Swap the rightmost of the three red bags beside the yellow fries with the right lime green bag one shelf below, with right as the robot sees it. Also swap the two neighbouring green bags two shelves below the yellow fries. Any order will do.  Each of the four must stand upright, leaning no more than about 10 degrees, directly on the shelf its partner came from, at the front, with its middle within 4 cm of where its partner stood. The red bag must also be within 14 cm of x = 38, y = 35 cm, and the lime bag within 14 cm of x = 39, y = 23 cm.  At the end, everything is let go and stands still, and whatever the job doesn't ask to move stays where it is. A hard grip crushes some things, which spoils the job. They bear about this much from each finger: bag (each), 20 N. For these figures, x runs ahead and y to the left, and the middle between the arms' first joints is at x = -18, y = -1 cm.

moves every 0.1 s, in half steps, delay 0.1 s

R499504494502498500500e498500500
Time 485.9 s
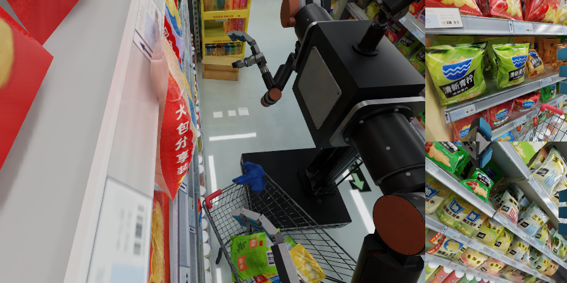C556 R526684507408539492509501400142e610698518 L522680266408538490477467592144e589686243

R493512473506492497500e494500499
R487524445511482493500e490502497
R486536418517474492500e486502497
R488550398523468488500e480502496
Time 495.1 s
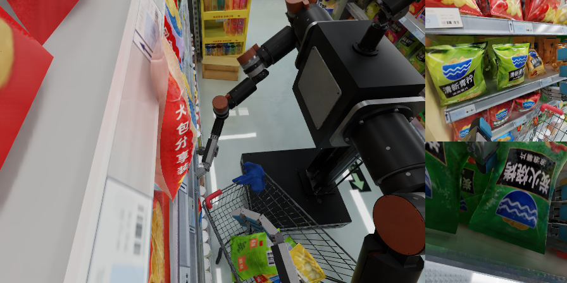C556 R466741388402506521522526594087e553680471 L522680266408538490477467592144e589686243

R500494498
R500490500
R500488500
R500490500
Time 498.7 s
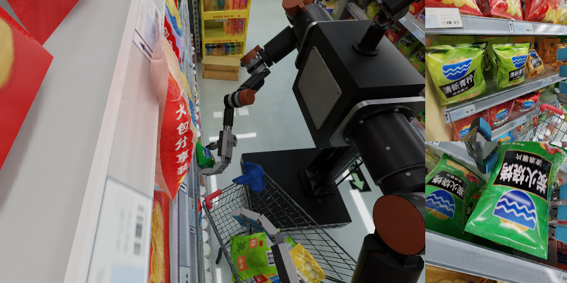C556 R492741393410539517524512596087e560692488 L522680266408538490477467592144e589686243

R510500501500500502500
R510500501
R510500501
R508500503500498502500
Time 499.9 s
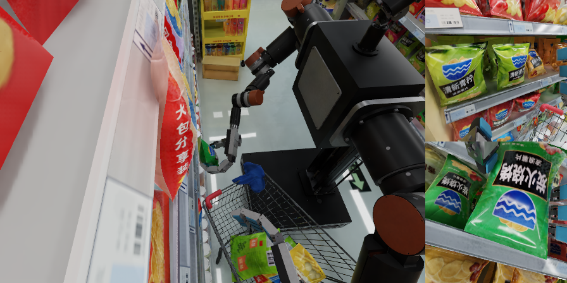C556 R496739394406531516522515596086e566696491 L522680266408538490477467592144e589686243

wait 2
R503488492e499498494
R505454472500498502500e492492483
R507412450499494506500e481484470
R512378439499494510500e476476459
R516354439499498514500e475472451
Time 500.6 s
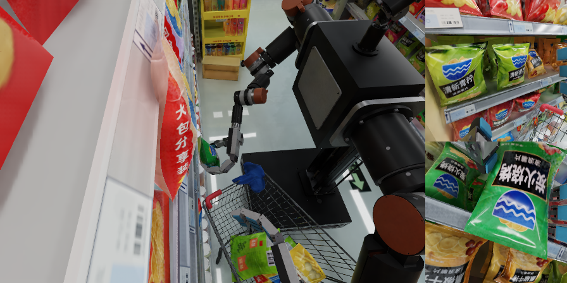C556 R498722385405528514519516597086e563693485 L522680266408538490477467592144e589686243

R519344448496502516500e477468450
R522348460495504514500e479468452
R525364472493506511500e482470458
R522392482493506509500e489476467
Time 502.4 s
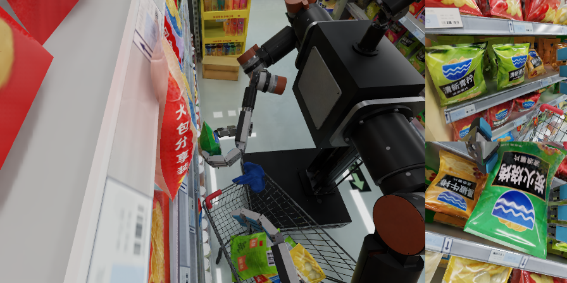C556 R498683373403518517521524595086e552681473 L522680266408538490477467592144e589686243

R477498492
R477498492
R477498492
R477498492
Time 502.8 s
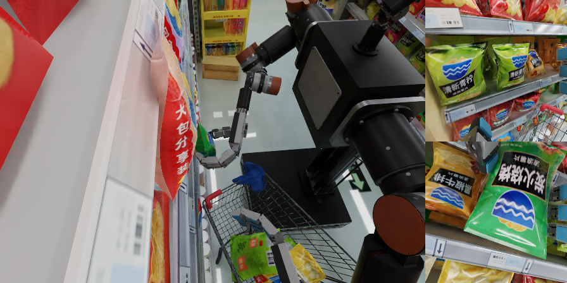C556 R493683371403518517521524595086e550678473 L522680266408538490477467592144e589686243

R477498492500498500500
R477500492
R477500492
R477498492
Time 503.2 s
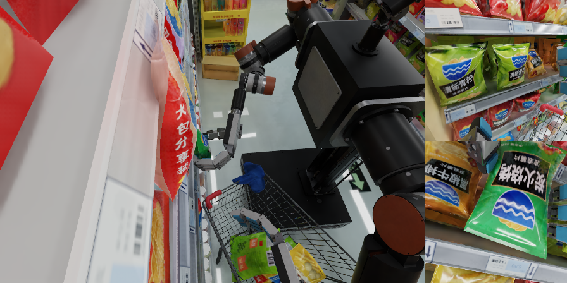C556 R488682370403518516520524595086e547675472 L522680266408538490477467592144e589686243

R477498492
R477498492e499490488
R477498492498498500500e501490488
R481500492
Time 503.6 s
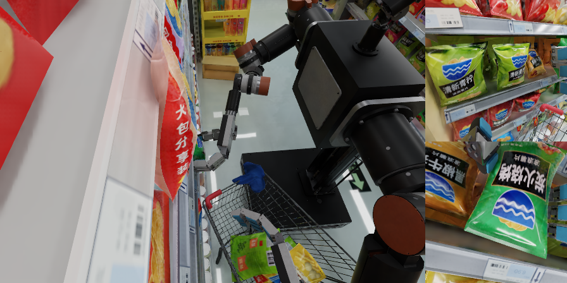C556 R483682368403518515520525595086e546672470 L522680266408538490477467592144e589686243

R488500497
R488500499498500498500
R484500498
R484498498496502500500
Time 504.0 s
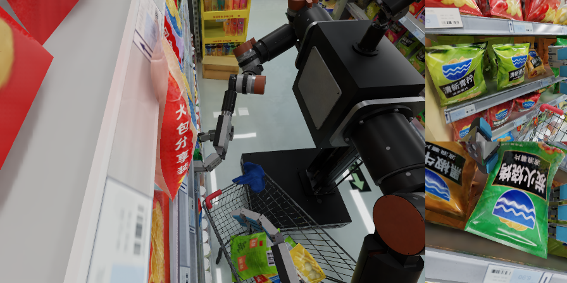C556 R480682367403519515520526595086e545671470 L522680266408538490477467592144e589686243

R486498499
R486502499496500498500
R486500499
R488500499498500498500e507500491
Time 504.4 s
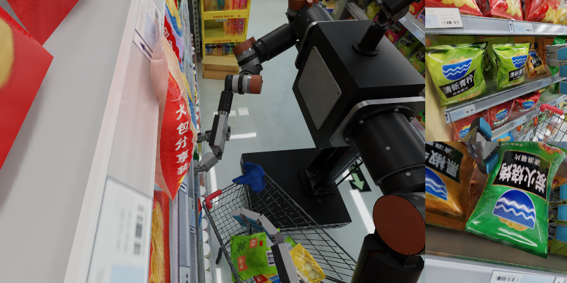C556 R477682367403521515521528594086e544670469 L522680266408538490477467592144e589686243

R490498499496502498500e509502491
R494500497
R492500499
R492500499498500500500
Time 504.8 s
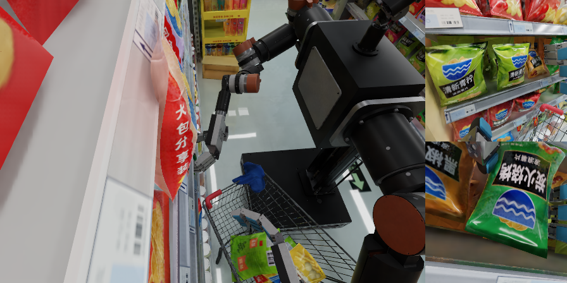C556 R475682367404522515522529593086e544669468 L522680266408538490477467592144e589686243

R492500499
R494500499
R496500500
R496500500498500500500
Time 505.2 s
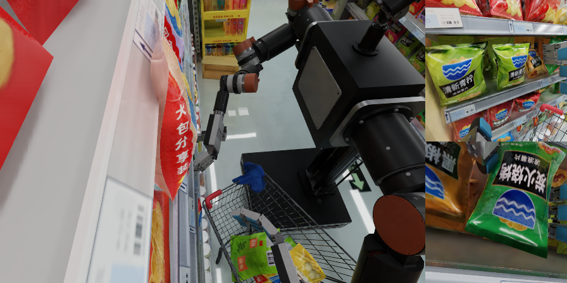C556 R474682366404522515522530593086e544669469 L522680266408538490477467592144e589686243

R496502500
R496502500
R496502500
R496500500498500498500
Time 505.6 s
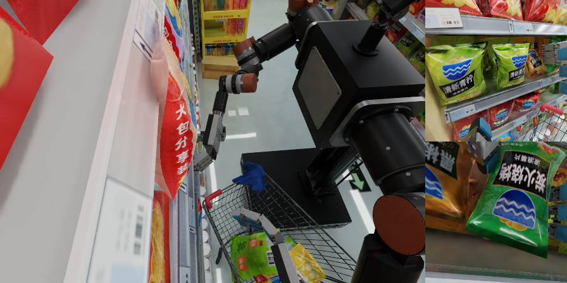C556 R473682366404522515522531593086e544669468 L522680266408538490477467592144e589686243

R496500500e507502493
R494502499e509502493
R498504498
R496502500
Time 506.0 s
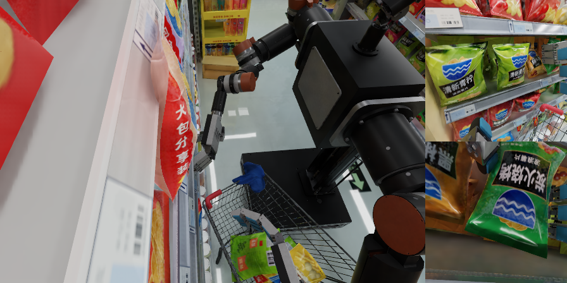C556 R472683366404523515522531592086e544668468 L522680266408538490477467592144e589686243

hold
R498502500
hold
hold
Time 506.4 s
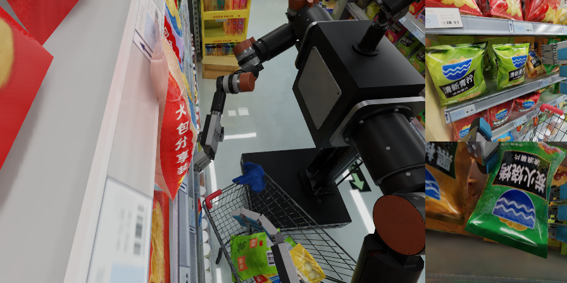C556 R471683366404523515522531592086e544668468 L522680266408538490477467592144e589686243

hold
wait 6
R500500502498500500514
R500500504498500500514
R499502506498500500520
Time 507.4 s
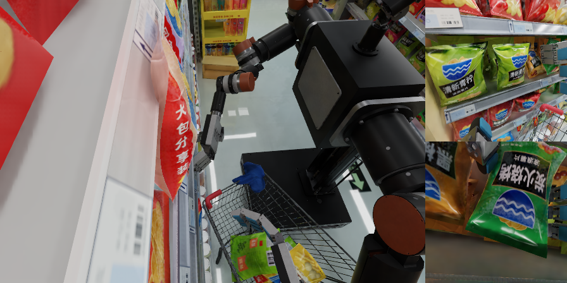C556 R471683367404523515522532592095e544669468 L522680266408538490477467592144e589686243

R501500508496500500516
R501500510496500500522
R501500512498500500516
R503500510498500500520
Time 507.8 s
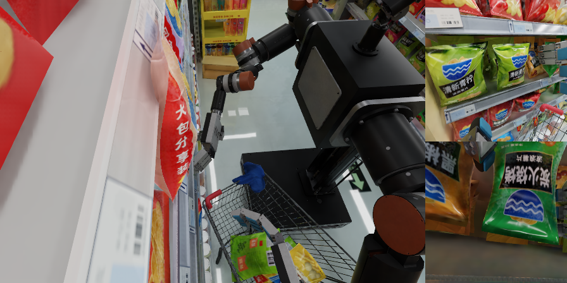C556 R471683368404524514522534592123e544671470 L522680266408538490477467592144e589686243

R503498510498500500514
R509500509498500498511
R516500506498502500506
R520500504
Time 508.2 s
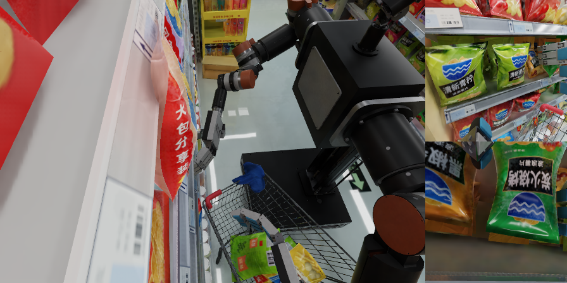C556 R473682370404524515523535591139e546673471 L522680266408538490477467592144e589686243

R524500502
R526500502
R526502502500498500500
R524502502500494502500
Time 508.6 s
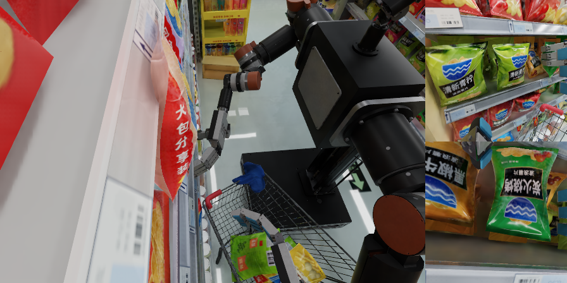C556 R479683370404524514522535591140e548676472 L522680266408538490477467592144e589686243

R524500502502494504500
R524502502504492504500
R524502500503490506500
R522502500501490506500
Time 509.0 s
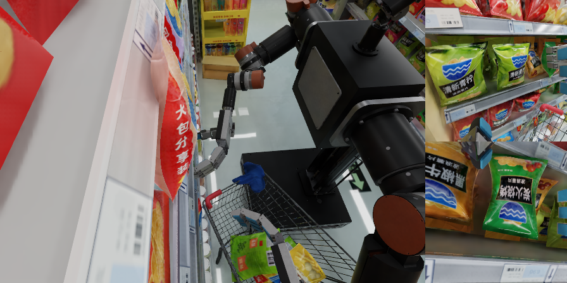C556 R484683371402520508515534593140e549679474 L522680266408538490477467592144e589686243

R522502500501490506500
R514502501502494504500
R514502501502496504500
R516500500502494504500
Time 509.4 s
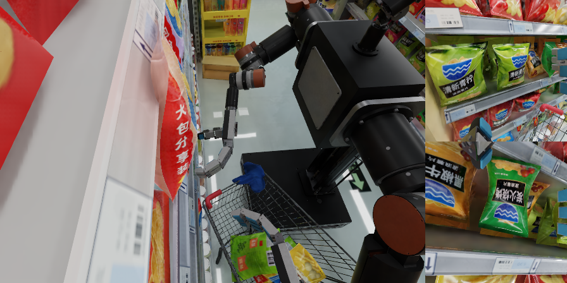C556 R488683370401516503509533594140e549680477 L522680266408538490477467592144e589686243

R514502501502492504500
R514502501502494504500
R514500501502494502500
R512500499502494502500
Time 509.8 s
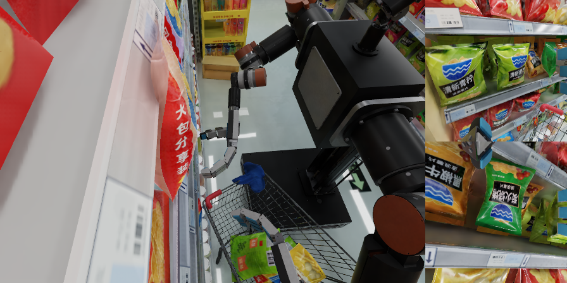C556 R491683370401514498503532595140e549681478 L522680266408538490477467592144e589686243

R510500501502496504500
R510500501
R508498501500496502500
R508498501
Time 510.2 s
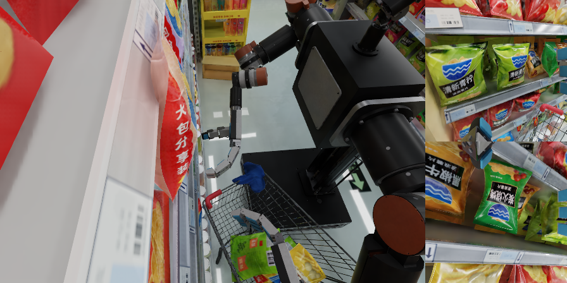C556 R493683370401511495499531595140e549681479 L522680266408538490477467592144e589686243

R508498501502496502500
R508500501
R504498500
R508494501500496502500
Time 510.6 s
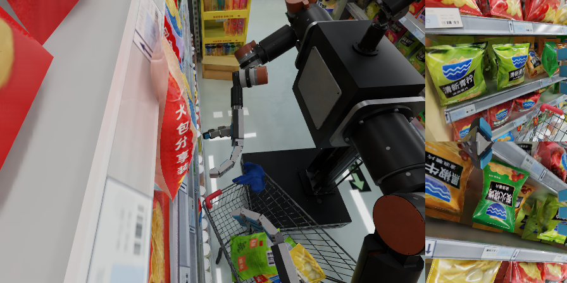C556 R494683370401510494497530595140e548681480 L522680266408538490477467592144e589686243

R512488501500492502500
R508488503
R506490503
R504494500
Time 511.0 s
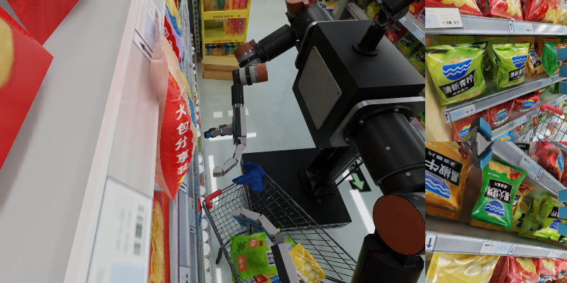C556 R496680371401510490494530595140e547681481 L522680266408538490477467592144e589686243

hold
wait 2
R496506504e499502506
R489526515500498498500e505510515
R481552530500500496500e512522525
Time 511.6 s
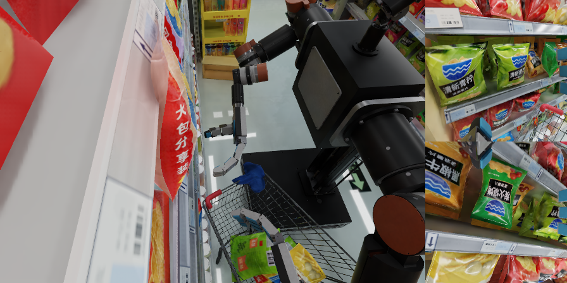C556 R495682372401510489493530595141e548682483 L522680266408538490477467592144e589686243

R473574546499502494500e520532538
R470592559499504494500e528538547
R471608574497506492500e535540554
R476618586497506492500e542542560
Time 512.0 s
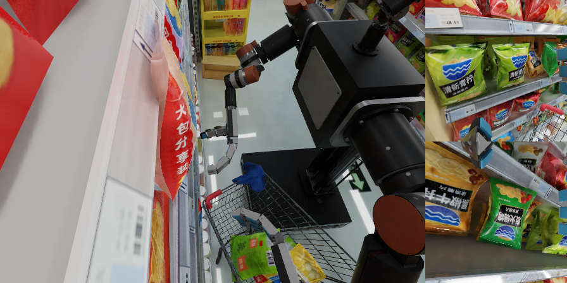C556 R490701384401513491496532595141e553689492 L522680266408538490477467592144e589686243

R481622597497510492500e546540563
R486620603499512494500e550536563
R494616608498512496500e552530561
R502606607498512496500e553526559
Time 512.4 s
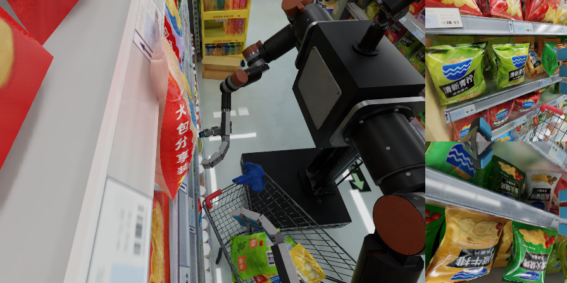C556 R486725405401515498503534594142e563696505 L522680266408538490477467592144e589686243

R506592601500512496500e549520553
R508574587500512498500e542514544
R508554567500510500500e531508533
R506532541e518504518
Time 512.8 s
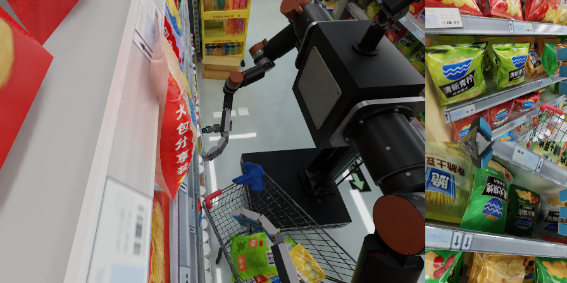C556 R488741423401516506511534593142e571699514 L522680266408538490477467592144e589686243

R503514514e507502507
hold
hold
hold
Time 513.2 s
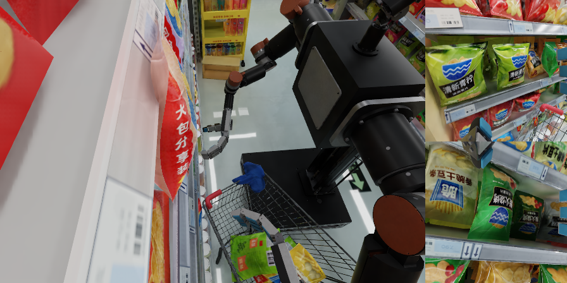C556 R488743425402516506512534593142e574700515 L522680266408538490477467592144e589686243

hold
R496500502502504500500
R492500501502508500500
R488502499500516502500
R482502498500522504500
R480504496502524504500
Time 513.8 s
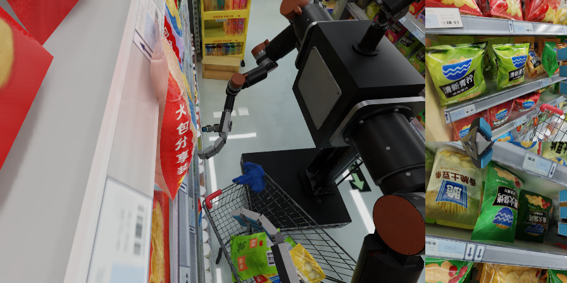C556 R485743425403515518522534592142e576701512 L522680266408538490477467592144e589686243

R478504498502524502500
R478502496502524502500
R478502498502526504500
R480502496500524504496
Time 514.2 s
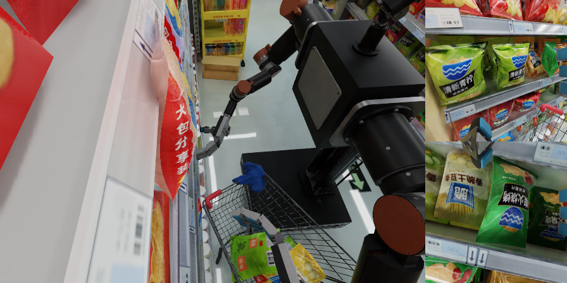C556 R479744425408512537539533586142e579701503 L522680266408538490477467592144e589686243

R478504496500524502500
R478504498502520502500
R482502498502514502500
R488500501500508502500
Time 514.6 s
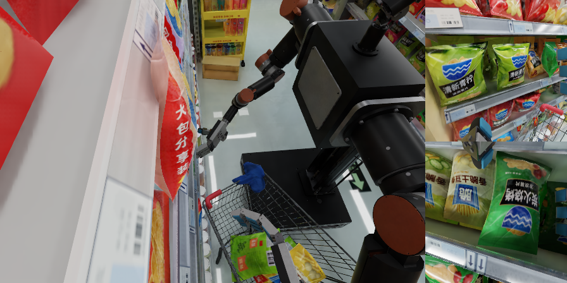C556 R475744425414509550551533580136e581701495 L522680266408538490477467592144e589686243

R490500501
R485500505
R485500507
R487500505
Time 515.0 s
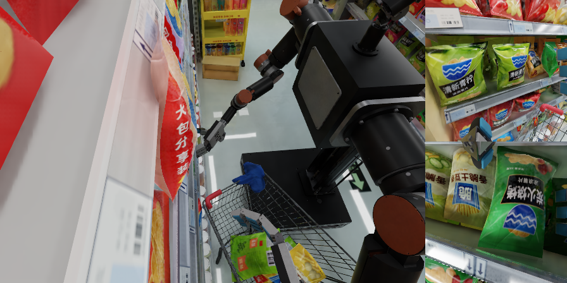C556 R472744426415509551551534579136e579700494 L522680266408538490477467592144e589686243

R487500505
R489500505
R492500503500502500500
R492500503
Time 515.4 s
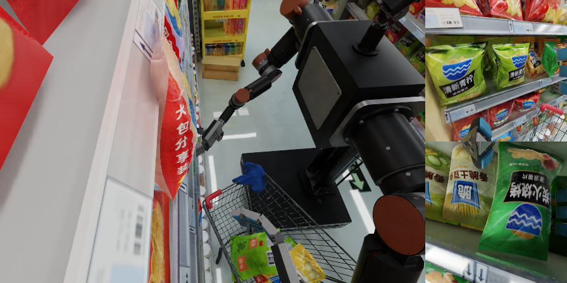C556 R470745427415509552552534579136e577700495 L522680266408538490477467592144e589686243

R492498503
R492500503
R492500501
R494500503
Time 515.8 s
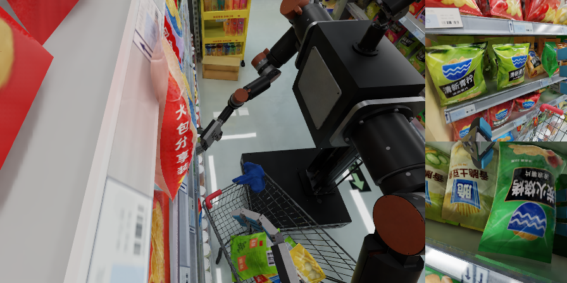C556 R468744427415509552552534578136e575700494 L522680266408538490477467592144e589686243

R496500502
R496500502500502500492
R496500502500502500492
R496500502
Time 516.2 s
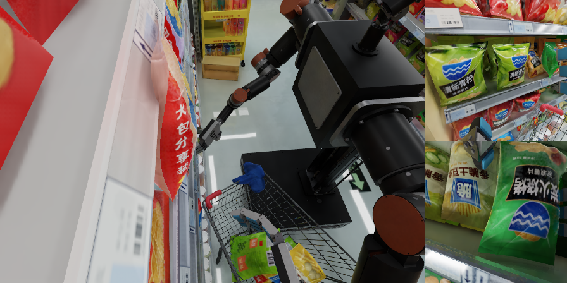C556 R467744428416509553553534578126e575699494 L522680266408538490477467592144e589686243

hold
R498500500500500500492
R500500498500500500492e493500507
R500500496500500500484
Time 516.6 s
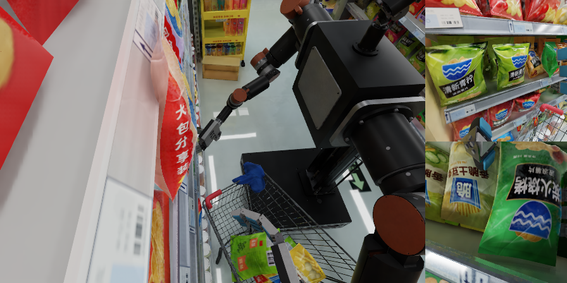C556 R467745428416510553553534578116e574699494 L522680266408538490477467592144e589686243

R498500496502498500484
R500500496500500500495
R500500496500500500488
R500502496500500498492
